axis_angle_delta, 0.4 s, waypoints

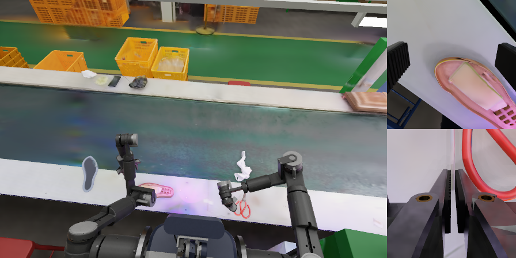R 345 -224 67, 26 -22 -94, -63 -78 1, 4. L 458 424 179, -3 4 -100, 67 -74 -5, 75. Camera -84 0 1301, 64 4 -77, 9 -100 2

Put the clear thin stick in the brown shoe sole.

right position: -0.2 0.2 0.3; rotation: -0.04 -0.02 -1.00 0.6; gripper: 0.0
left position: -0.2 -0.1 -0.1; rotation: -0.61 0.33 -0.73 0.1
